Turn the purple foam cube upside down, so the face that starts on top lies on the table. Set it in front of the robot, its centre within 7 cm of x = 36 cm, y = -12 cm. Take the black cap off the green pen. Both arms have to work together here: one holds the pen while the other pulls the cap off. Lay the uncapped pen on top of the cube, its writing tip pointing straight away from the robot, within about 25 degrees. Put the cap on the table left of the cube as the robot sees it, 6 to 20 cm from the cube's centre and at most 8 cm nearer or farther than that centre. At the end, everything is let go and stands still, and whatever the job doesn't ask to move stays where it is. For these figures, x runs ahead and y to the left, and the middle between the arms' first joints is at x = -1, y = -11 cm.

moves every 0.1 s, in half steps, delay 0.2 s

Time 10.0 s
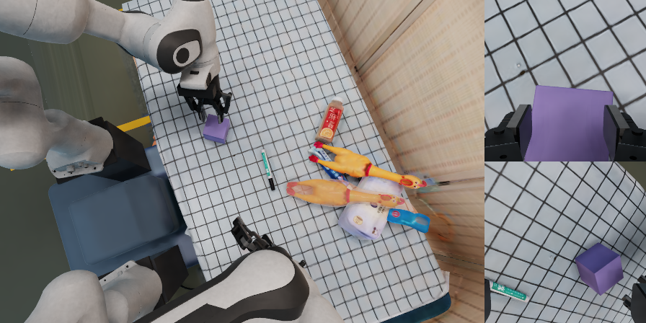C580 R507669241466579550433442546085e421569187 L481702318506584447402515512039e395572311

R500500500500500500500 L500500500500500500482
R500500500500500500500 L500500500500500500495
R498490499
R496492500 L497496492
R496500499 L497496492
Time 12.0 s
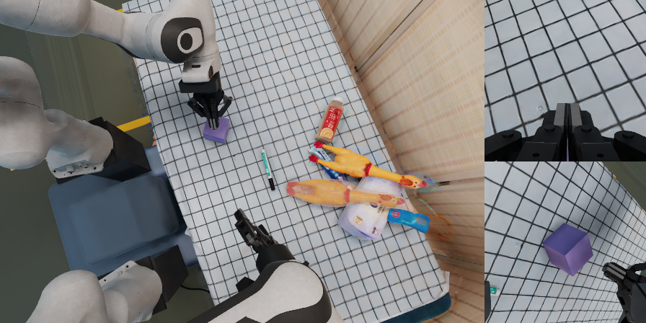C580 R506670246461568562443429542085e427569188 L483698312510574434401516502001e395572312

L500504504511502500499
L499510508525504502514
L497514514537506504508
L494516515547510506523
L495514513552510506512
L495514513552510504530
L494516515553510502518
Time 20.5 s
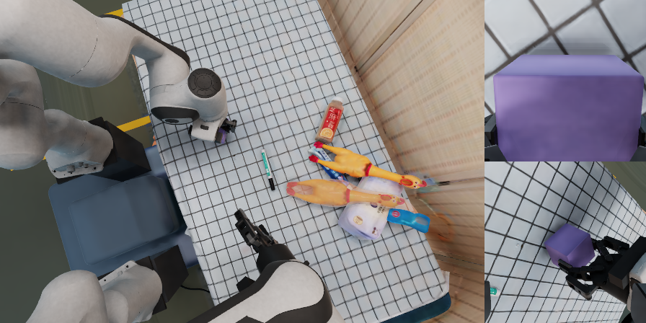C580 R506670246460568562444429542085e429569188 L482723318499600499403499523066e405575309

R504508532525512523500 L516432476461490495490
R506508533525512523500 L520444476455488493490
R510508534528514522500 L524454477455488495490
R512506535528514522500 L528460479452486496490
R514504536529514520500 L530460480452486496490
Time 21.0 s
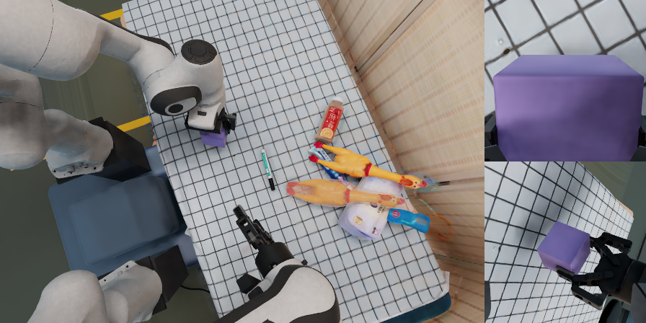C580 R504672250455556570456418537085e435570189 L483710312503596473401507515066e396572307

R514502534527512519500 L532460480450486495490
R514502534527512519500 L531458482450484495490
R515502532527514519500 L530460484450484495490
R515502532529514520500 L531460487452484496490
R516504530529514520500 L531464487452484496490
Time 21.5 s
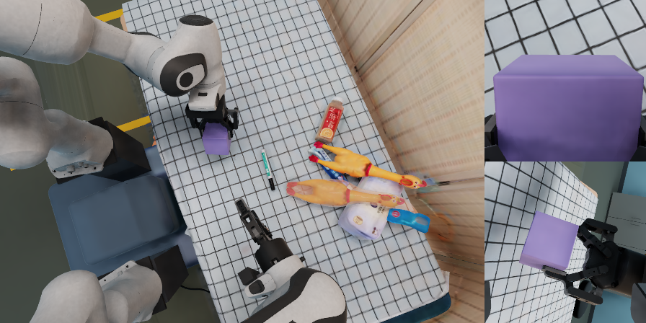C580 R504674254453542578469410529085e442571191 L486702305508584447401511503066e395572309

R517504528528514522500 L533466487452484496490
R518504529528516522500 L533470487450484495490
R521504528529516520500 L532474489450484495490
R521504528527516519500 L534478490449482497490
R520504525527516519500 L533480492449482497490
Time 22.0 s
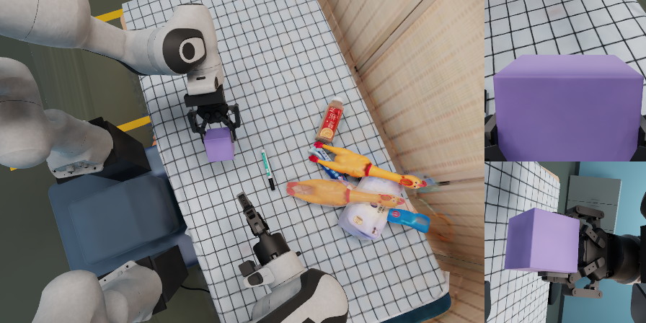C580 R503676260454523586485403518085e451574193 L489691297518560422402513487066e396572311

R519502527527516519500 L533480492449484497490
R519502527526516517500 L533478492449484497490
R515502532521514513500 L533478492449484497490
R510500539518512509500 L533478492451482498490
R504496543513508505500 L533482494454484497490
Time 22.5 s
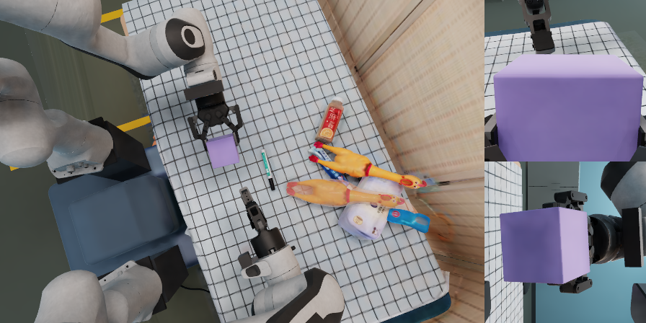C580 R503678264457507590498400507085e458577195 L492682291528530409404508474066e400574315

R502492542510508502500 L527488496458484498490
R503492536509508499500 L522496500466488499490
R504492534507508499500 L516506504477490499490
R503496529505508498500 L512512507483492500490
R503498529505508498500 L511512509487492501490
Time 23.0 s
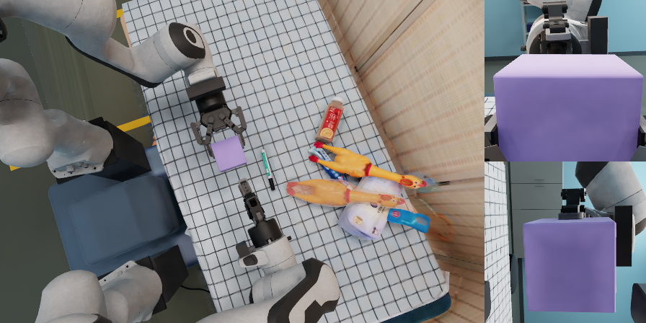C580 R501677270458502591501400503085e461579197 L495676287535506406406502465066e405576318

R501500529503508497500 L510512508489494500490
R504502523503510497500 L507514509491494501490
R504504523503510499500 L506518511493494501490
R504502523503510499500 L506520511496496500490
R505504519503510499500 L506522511
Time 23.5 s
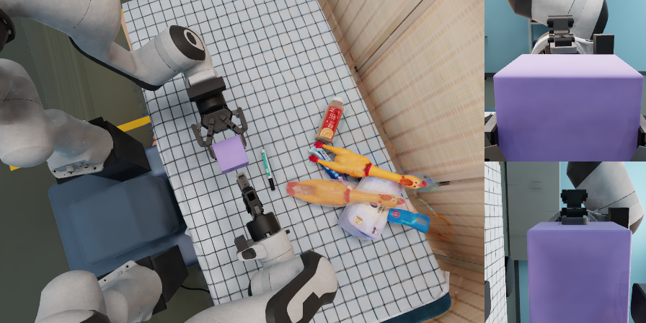C580 R500677274457501590501400502085e460579198 L496674286537501407407501463066e407577319

R507504516501510498500 L506522511
R508504512501510498500 L506520511
R509504510503510499500 L508514507
R507502509503510499500 L507506505
R507502509503510499500 L508500501
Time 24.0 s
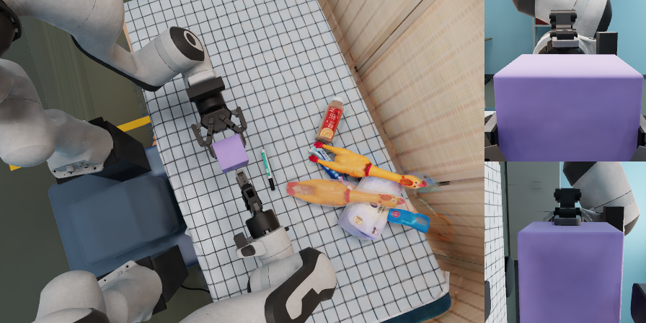C580 R500677275457502590501400502085e460579198 L496677288538499408408500462066e408577320

R504502506501508498500 L506496500
R501502503 L504496500
hold
hold
R500496500
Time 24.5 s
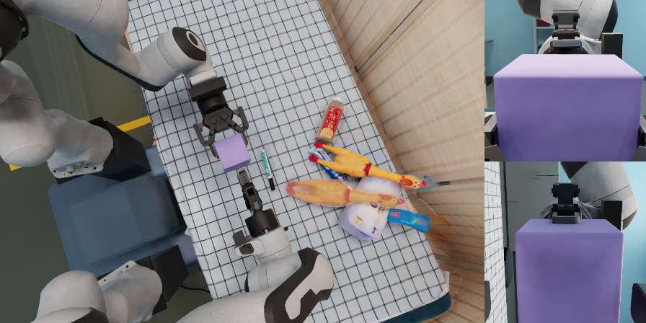C580 R501678276461501592501400502085e460579198 L497677288538499408408501462066e409578321

R500496500
R500496500
R500496500
R500496500
R500496500
R500494500
R500496500
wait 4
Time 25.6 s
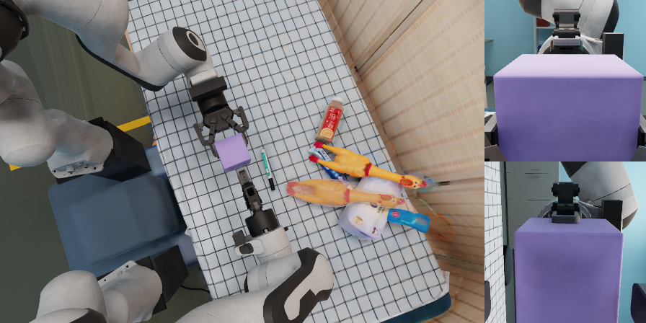C580 R501677276461501592500400501085e460578198 L497677288538499408408500462066e409578321

hold
R496500505
R493498512
R489498522
R486496529
R486498524
R486498524
R489498522
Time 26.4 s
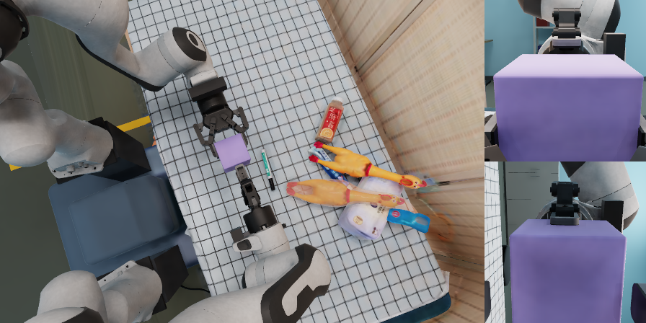C580 R499677279461501592500400501085e459578199 L497677288538499408408500462066e409578321

R491498522
R492498520
R492498520
R492498520
R493498519
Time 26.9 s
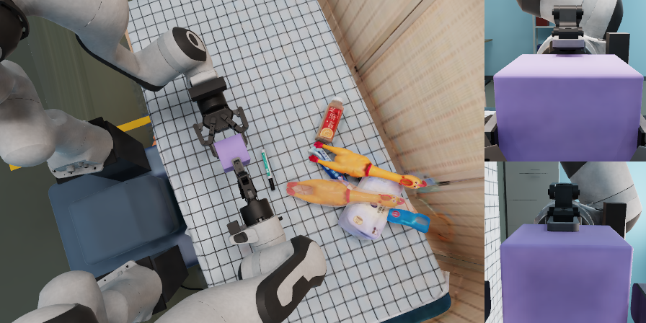C580 R498677283461501592500400501085e458578200 L497677288538499407407500462066e409578321

R494498515
R496498509
R499498504
hold
hold
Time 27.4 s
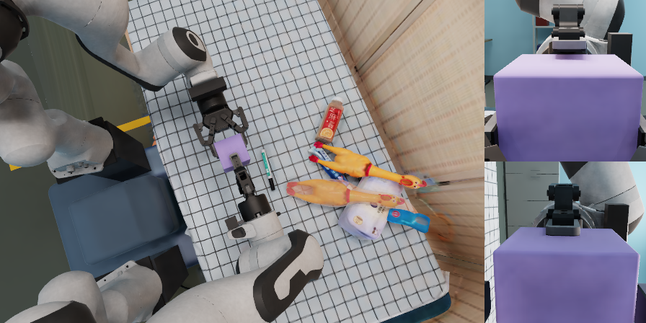C580 R496677285461501592500400501085e458578201 L497677288538499407407500462066e409578321

R501498503500500500460
R499498502500500500460
R499500502500500500460
R500500500500500500460
R500502500500500500460
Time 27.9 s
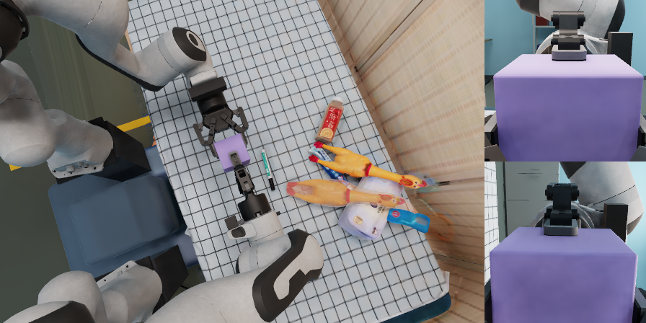C580 R496677285461501592500400501066e458578201 L497677288538499408408500462066e409578321

R500500500500500500460
R500500500500500500460
hold
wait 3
L499498497500500500519
L499498497500500500519
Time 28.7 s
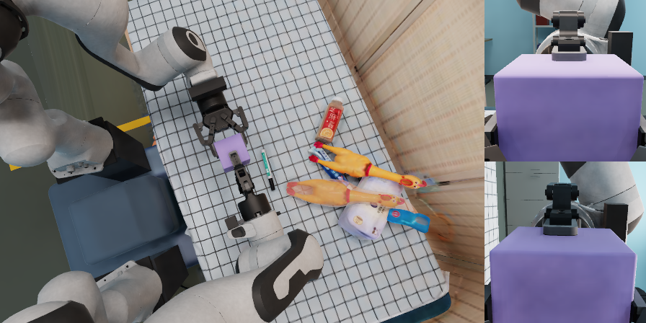C580 R496677285461501592500400501066e458578201 L497677288538499408408500462066e409578321

L499498497500500500519
L499498497500500500514
L500500500
L499504502
L501504503
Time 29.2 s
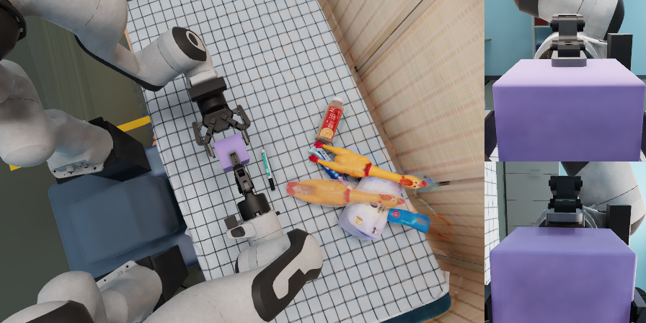C580 R496677285461501592500400501066e458578201 L497677287538500407407501462085e409578320

L501504503
L503504503
L502502505
L503502503
L503502503
R504500495 L500502511
R506500490 L498502516
R511500478 L489502532
R512502470498498499490 L481500548
R506510468493492491490 L470500568
R499516471484486485490 L465496583
R494516478485486483490 L473494567
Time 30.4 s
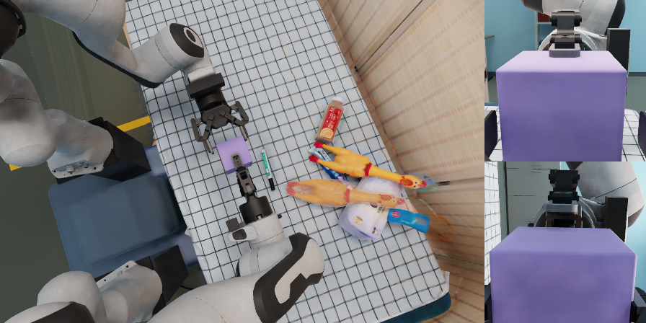C580 R498677283463502593500400502066e457577200 L495678293539501408408500461085e408578322

R489520485479482477490 L478492565501508498500
R483528489471478469490 L484494560503516497500
R477536493465474464490 L493492555510526497500
R475536498462472461490 L502494555512532496500
R472536500462470461490 L508498551516538498494
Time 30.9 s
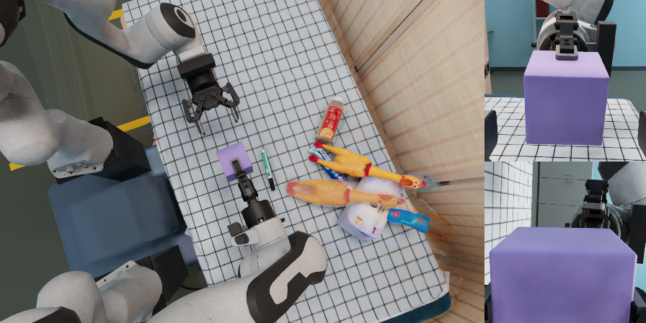C580 R498683280458520589486402516066e454576200 L489677305536504407407502464085e406578325

R475536498462470461490 L511502548516540498494
R475538497461472463490 L514506546516540498490
R477540493459472462490 L514508546516540498500
R477540493458474464490 L512508546515542500492
R476540490458474464490 L512508546517542500500
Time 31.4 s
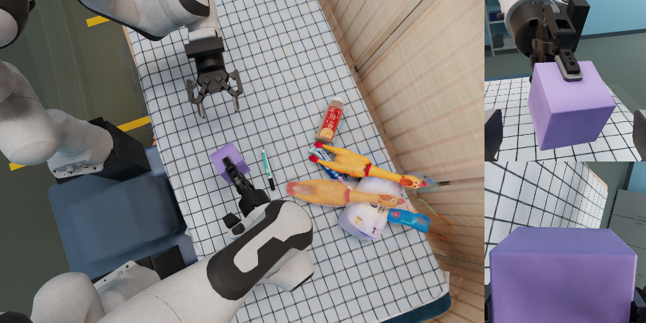C580 R495690281455550574460415533066e446573200 L489676313516517403401507486075e409580327

R474540490459474462490 L512508546517542500493
R475540488461474463490 L513508542517542500500
R476540486461474463490 L513506542517544500494
R476540484459474462490 L514506540519544501500
R478540485459476462490 L513508542519544501493
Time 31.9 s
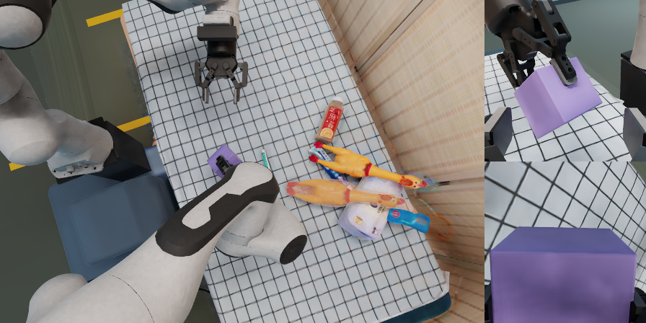C580 R492697281461575553437436545065e440572201 L489676322494531405401509509068e414584330

R477540487459476462490 L513508542519542501500
R477540487461476463490 L513508544520542499493
R479540487461474463490 L513508544518542499500
R481538488461474463490 L512506546518544499494
R483538489461476463490 L512506546518544499500
